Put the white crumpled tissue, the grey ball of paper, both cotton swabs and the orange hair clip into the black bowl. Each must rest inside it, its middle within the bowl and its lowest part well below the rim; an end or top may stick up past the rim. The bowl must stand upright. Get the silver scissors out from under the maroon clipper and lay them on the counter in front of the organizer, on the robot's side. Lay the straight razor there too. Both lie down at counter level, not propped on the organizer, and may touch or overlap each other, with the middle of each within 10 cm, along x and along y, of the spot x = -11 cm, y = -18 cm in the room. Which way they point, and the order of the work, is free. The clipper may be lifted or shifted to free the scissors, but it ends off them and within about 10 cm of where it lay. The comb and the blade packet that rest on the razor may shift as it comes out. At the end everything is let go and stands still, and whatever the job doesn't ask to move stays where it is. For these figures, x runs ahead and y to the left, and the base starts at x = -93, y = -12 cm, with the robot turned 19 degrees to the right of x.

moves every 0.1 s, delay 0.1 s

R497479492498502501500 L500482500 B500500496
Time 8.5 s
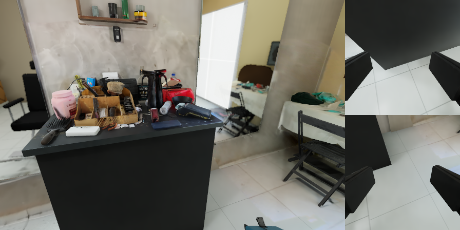C521 R600698393500567574600500500072e606658262 L392706377499566575600500501072e387660245 E500521

R491456485496505502500 L502461502
R488447484497505502500e508496512 L503454503
R487447484497505502500e514493518 L502455503
R491447484496504501500 L502455503
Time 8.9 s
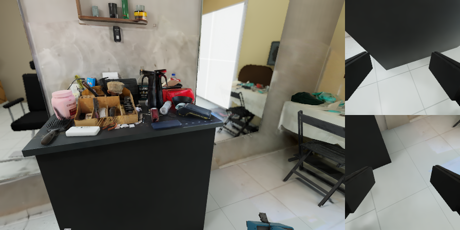C521 R597682385505572569600501492072e606657265 L391694377498567575600500502072e386660247 E500521

R488446485497504502500 L502455503
R487447484497505502500 L502455502
R487447484497505502500e495479530 L502454502
R487446485497504502500e497470527 L502455504
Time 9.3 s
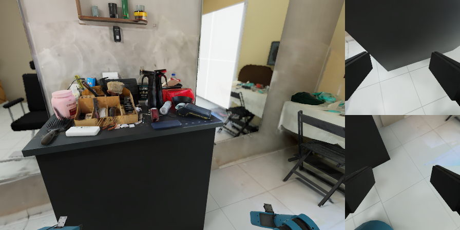C521 R594662377509577563599501484072e604653275 L391676377498566575600500502072e383658253 E500521

R493466492 L502470502
R492466492499502502500 L502472504501500500500e472474509
R494476491498502502500 L502478500e470474503
R492466491498503502500 L501471502
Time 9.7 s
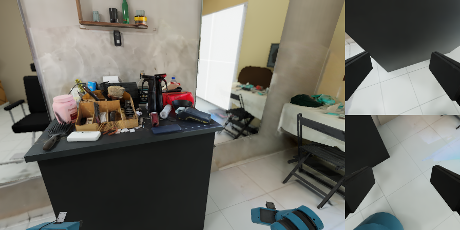C521 R592655367510580560598502481072e604651277 L391672370497566575600500504072e379657249 E500521

R494477492498502501500 L501478500
R491466492499502501500 L502469500e314343597
R491456483496504501500e478476534 L502461499e307318613
R487445485497504503500e475466536 L483460487498501504500e341309600
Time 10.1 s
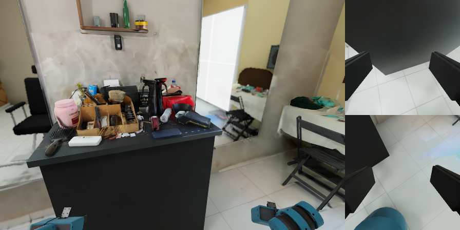C521 R592653363513583555597501474072e599651283 L399669378502564577600496501072e362649261 E500521

R488445483496505503500e476460534 L467467484496499504500e397339566
R491466492 L463479483496497505500e448395528
R491467492499502501500 L483473496500500504500
R495477491 L503481496499500499500
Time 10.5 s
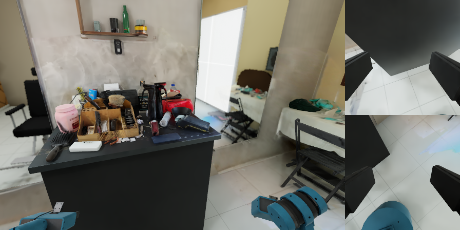C521 R590642358514585551595503469072e594645292 L393662376498564576600501502072e328609284 E500521

R492466492499502502500 L502475499500500499500
R494477492 L503479497500501500500
R491467492499502501500 L501475500500501499500
R495476491 L502480497499500499500
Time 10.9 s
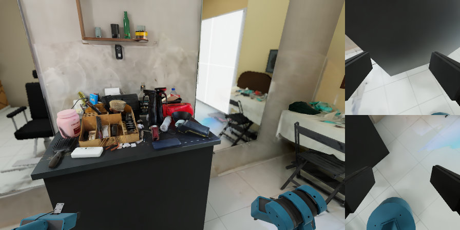C521 R587637353515587546594502465072e589640295 L393659374498565576600500503072e328606281 E500521

R492466492498502502500 L501474500500500499500
R495477491498502501500 L503480497500500499500
R492467492499502501500 L501475499
R495477491 L502480497
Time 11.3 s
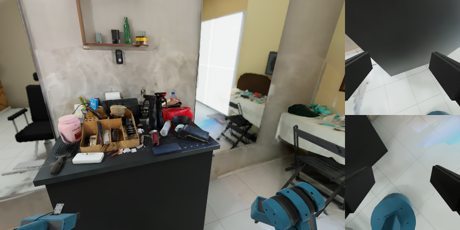C521 R584638348517589542592501460072e584641296 L391662374498565576600500502072e326609282 E500521

R492466491498502502500 L501474500
R494477491498502501500 L502481497
R492467492499502502500 L502474500
R495477491 L502481496
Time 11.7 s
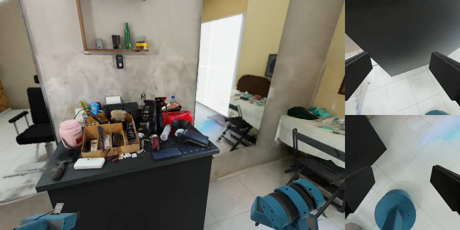C521 R583636341518591538590501456072e580638294 L392662372498565576600500502072e326608280 E500521

R492466492499502501500 L501474499
R495477491 L502480496
R488469490498502503500 L502474500
R495477491497502502500 L502480497
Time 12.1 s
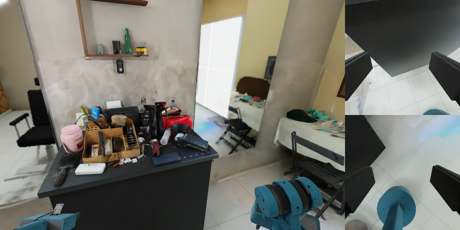C521 R583636339519592535588500453072e571638295 L393664373498565576600500502072e328610281 E500521

R491471494501502501500 L502474500
R494477491498502501500 L502480497
R496488497 L501477503501502499500
R498495500 L501485504e496485502
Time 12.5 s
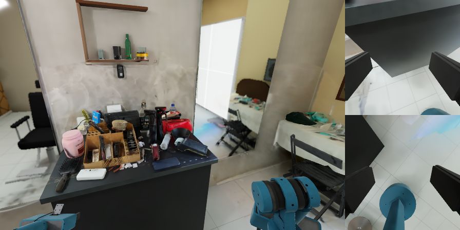C521 R581636337519593532586500450072e565638295 L393664374499565576600500502072e327611282 E500521

R498498500 L500494502
R499498500 L502499499
R499498501 L503499498
R498498501 L502499498
L502499498
hold
R499496499 L501495499
R499492499 L501490499
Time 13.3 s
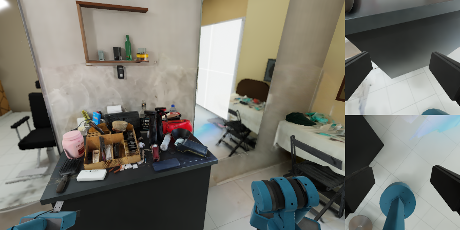C521 R581639337518593531586500450072e565640295 L393665376500564577600500500072e326611283 E500521

R499490499 L501487499
R499490499 L501486499
R499490498499501500500 L501486499
R498490498 L501487499
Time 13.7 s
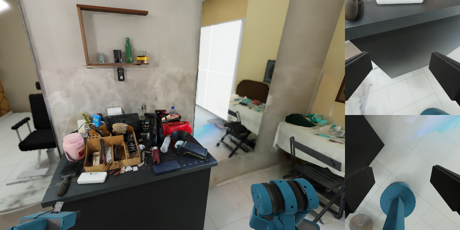C521 R580636336518593531586500450072e566636293 L394660376500564577600499500072e327607283 E500521

R499494499e505493501 L501492500
R499498500e506498502 L501497500
hold
hold
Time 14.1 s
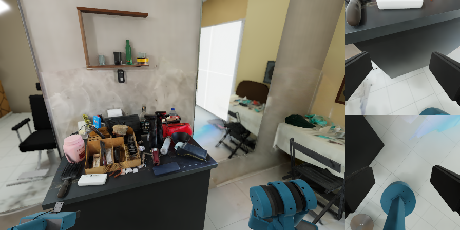C521 R581638336518593531586500449072e567639293 L394662375500564577600499501072e327608282 E500521

hold
B505502504
B509503509
B514504513
B517505516
B519506517
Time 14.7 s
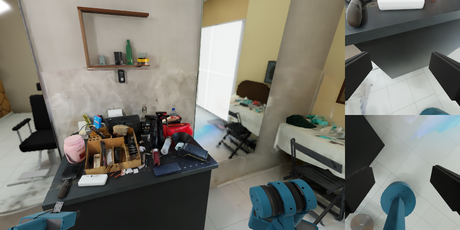C521 R580638337518593531586500450072e567639294 L394662375500564577600500501072e327608282 E500521

B519506518
B519506518
B519506518
B519506518
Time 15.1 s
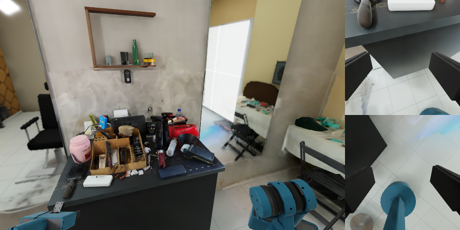C521 R578635334518593531586500450072e565635291 L391659372500564577600500501072e325605279 E500521

B519506517
B519506518
B519506518
B519506518
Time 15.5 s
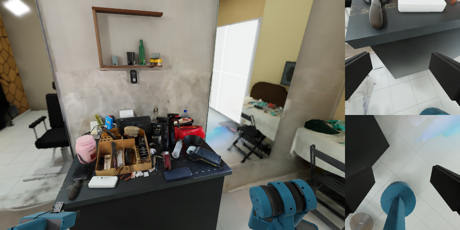C520 R579636337518593531587500450072e566636294 L392660375499564577600500501072e326606282 E500521

B519506518
B519506518
B519506517
B518506517
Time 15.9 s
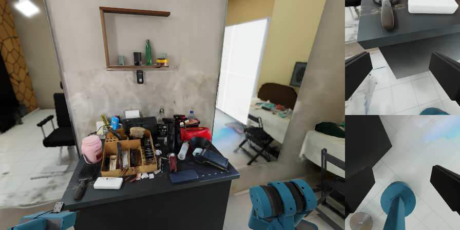C521 R578639338518593531586500449072e565639295 L392663376500564577600500501072e325609283 E500521

B518506518
B518506518
B519506518
B519506518
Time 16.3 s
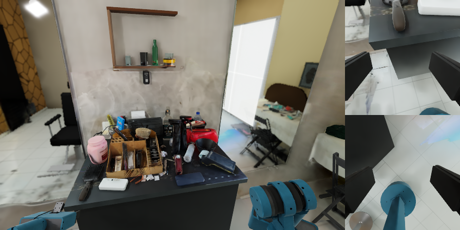C521 R579639336518593531587500450072e566639293 L392662374499564577600500501072e326609281 E500521

B519506518
B519506518
B519506518
B519506518
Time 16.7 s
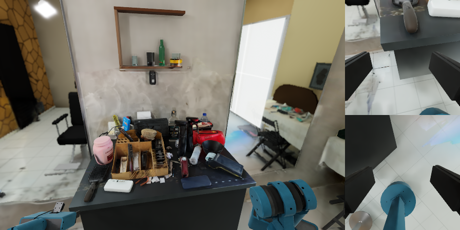C521 R584638340518593531587500450072e572638298 L398662378499564577600500501072e332608285 E500521

B519506518
B519506518
B519506517
B519506517
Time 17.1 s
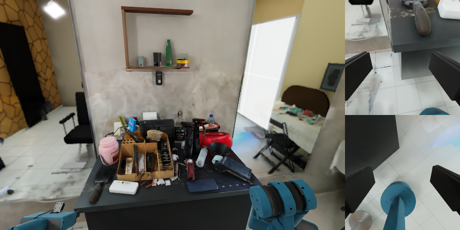C521 R578642340518593530586500449072e565642297 L392666380500564577600500500072e325612287 E500521

B519506518
B519506518
B519506518
B519506518
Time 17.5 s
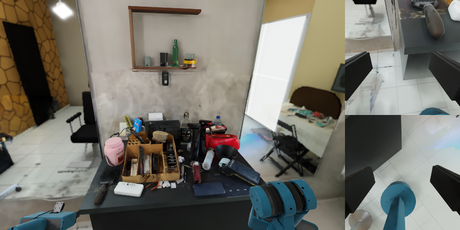C521 R576640338518593531586500449072e563640295 L390663377500564577600500501072e323609284 E500521

B519506518
B519506518
B519506518
B519506518
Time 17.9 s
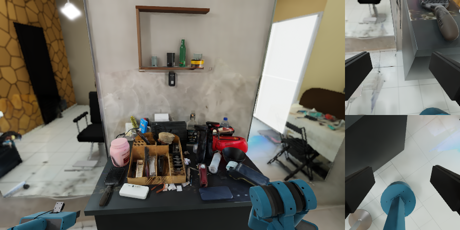C521 R582632341518593531587500450072e569633298 L395656378499564577600500501072e329602285 E500521

B519505518
B519505517
B519505517
B519506518
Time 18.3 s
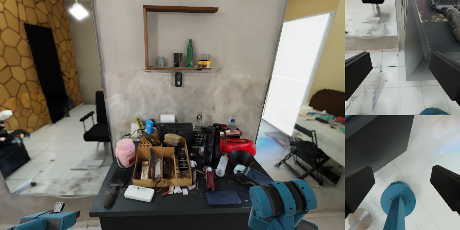C520 R578637340518593531586500450072e565638297 L392661378500564577600500501072e325607285 E500521

B519506518
B519506518
B519506518
B519506518
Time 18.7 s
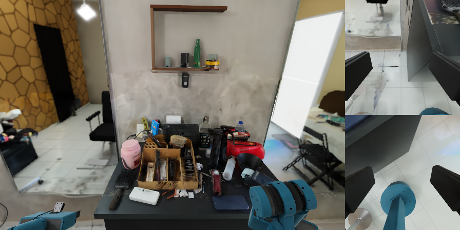C521 R579639336518593531586500450072e566639293 L393662374500564577600500501072e326609281 E500521

B519506518
B519505518
B519505518
B518505518
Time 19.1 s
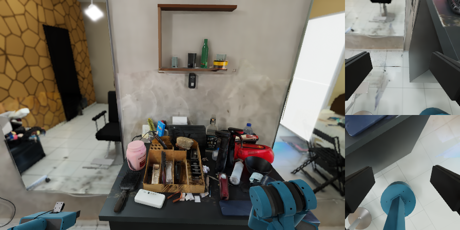C521 R580635339518593531586500450072e567636296 L393659377500564577600500501072e327605284 E500521

B518506518
B519506518
B519506518
B519505518
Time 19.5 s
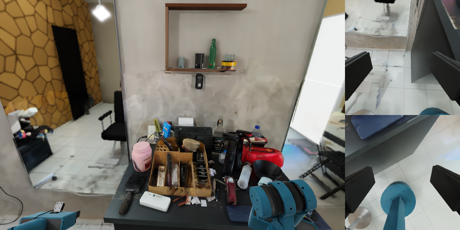C521 R580638338518593531587500450072e567638295 L393662375499564577600500501072e327608282 E500521

B519505517
B519505517
B519506518
B519506518
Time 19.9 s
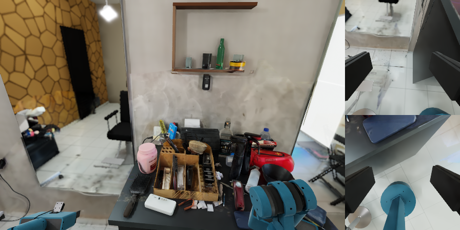C520 R577635338518593530586500449072e563635295 L391659378500564577600500500072e323605286 E500521

B519506518
B519505518
B519505518
B519505518
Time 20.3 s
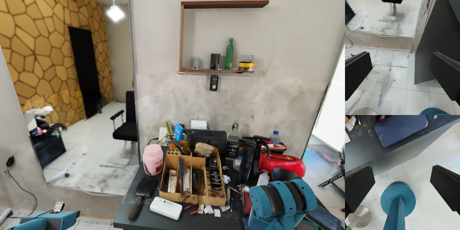C521 R579637336518593531586500449072e566637293 L393661375500564577600500501072e326607282 E500521

B519505517
B519506518
B519504513
B519503508
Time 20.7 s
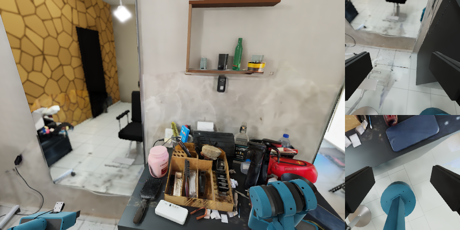C521 R579640338518593531587500451072e567640295 L392664374499564577600500502072e327610280 E500521

B520501505
B520501502
B520500501
B520500501
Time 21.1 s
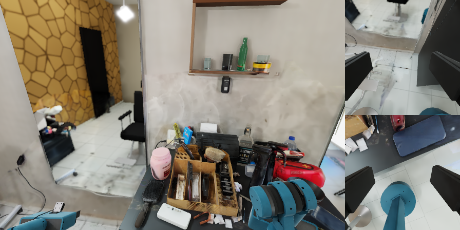C521 R579638335518593530586500449072e566639292 L393662374500564577600500500072e326608282 E500521

B520500501
B520500500
B520501500
B520501500
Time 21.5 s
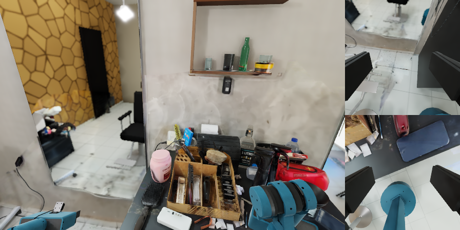C521 R578636336518593531586500450072e565637293 L392660375500564577600500501072e325606282 E500521

B520501500
B520500500
B520500500
B520500500
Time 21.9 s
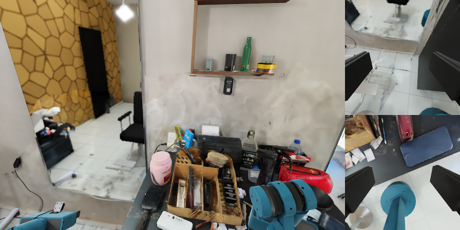C521 R579634337518593531587500451072e566635294 L391658372498564577600500503072e327604277 E500521

B519500500
B519500500
B519500500
B520501500
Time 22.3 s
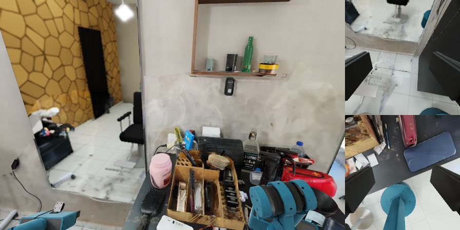C521 R580637337519593530586500449072e566638294 L394661377501564577600500500072e326607285 E500521

B520501500
B520501500
B520500500
B520500500
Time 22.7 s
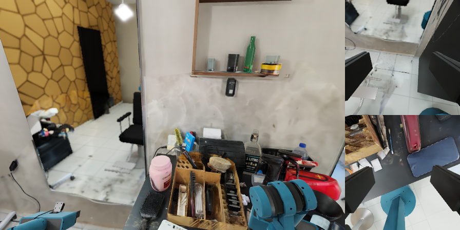C521 R578638337518593530586500449072e565638294 L392662377500564577600500500072e325608284 E500521

B520500500
B520500500
B520500500
B520500500
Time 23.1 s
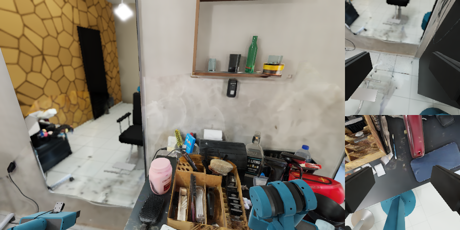C521 R578636338518593530586500449072e564637295 L392660378500564577600500500072e324606285 E500521

B520501500
B520501500
B520501500
B520500500
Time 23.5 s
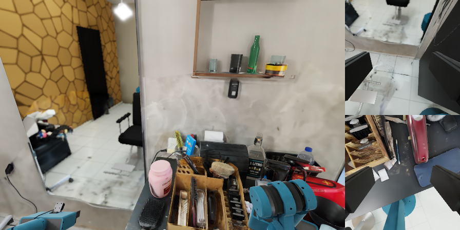C520 R580636337518593531586500450072e567636294 L393659375500564577600500501072e327605282 E500521

B520500500
B520500500
B520500500
B520500500
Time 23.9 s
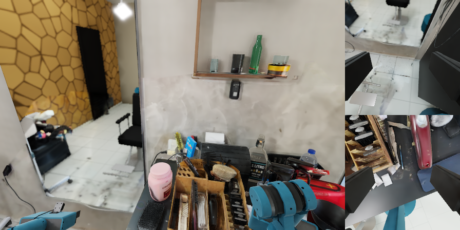C521 R579639336519593530586500449072e566640293 L393663377501564577600500500072e326609284 E500521

B520500500
B519501500
B519501500
B519501500
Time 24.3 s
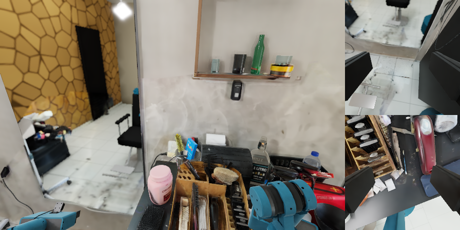C521 R580638337518593530586500449072e567639294 L394662377500564577600500500072e327608284 E500521

B515500500
B510500500
B506500500
hold
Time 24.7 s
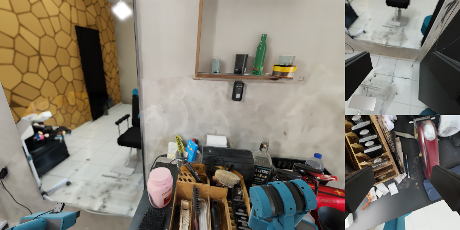C521 R580637335518593530586500449072e567637292 L394661375500564577600500500072e327607282 E500521

hold
hold
E350666
E350666
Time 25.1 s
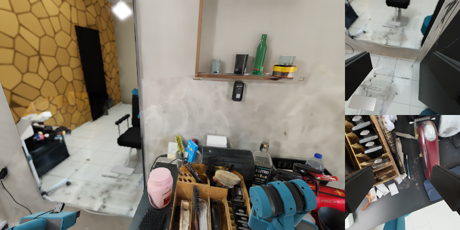C521 R580637335518593530586500449072e567637292 L394661374500564577600500500072e327607282 E496525

E393623
E462553
E495511
hold
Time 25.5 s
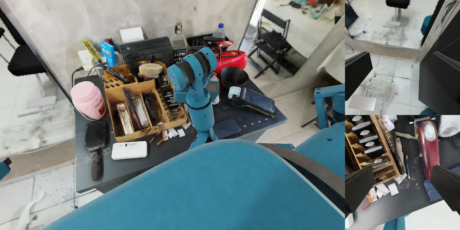C554 R521631358501593536600500497072e530631314 L339655302463564567587500549072e326601188 E470554

hold
R499499500e499499500
R497499502500501501500e500499502
R494498503501501502500e501499503
R491497504502501503500e502499504
R487496505502502504500e502498506
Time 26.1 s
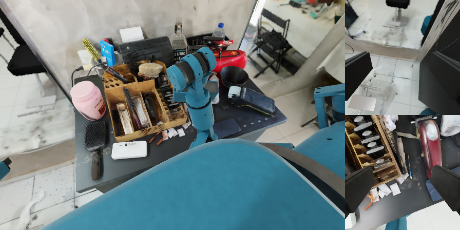C554 R519631358500593536600502496072e531631314 L339655301463564567587500549072e326601188 E470554

R485496505502502504500e502498507
R482496505502502504500e503498508
R480496504502503505500e503497509
R478496503501503506500e504497510
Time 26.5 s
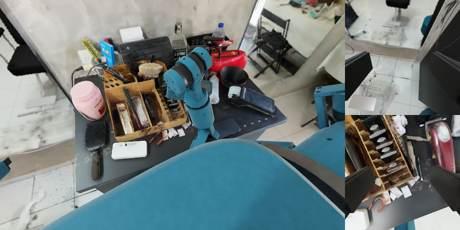C554 R512630360495592538599509492072e532631317 L339655301463564567587500549072e326601188 E470554

R477497501500503506500e504497511
R476498499500503506500e505497511
R475500497499503506500e505497511
R476502494498504506500e505496511
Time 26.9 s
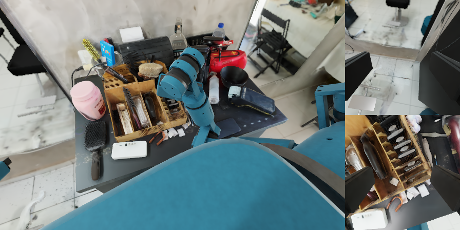C554 R502629360488591539597518487072e534630322 L339655301463564567587500549072e326601188 E470554

R477504491497504505500e506496512
R478506488495504504500e506496512
R480508487494505504500e505495512
R483510484494506503500e506496511
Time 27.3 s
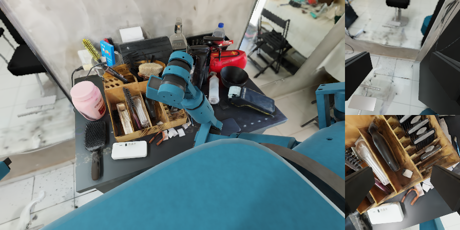C554 R491632355483593534594525478072e536628326 L339655301463564567587500549072e326601188 E470554

R486511482493506502500e506495511
R488512481493507501500e506495511
R491514480492507500500e506495511
R495515479492507499500e506496510
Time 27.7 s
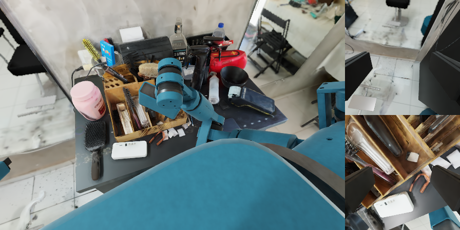C554 R485637347483595525590525466072e539627331 L339655301463564567587500549072e326601188 E470554

R498514480492508498500e505496509
R500514480492508497500e505496509
R502514481493508497500e505496509
R504513482494508497500e505496508
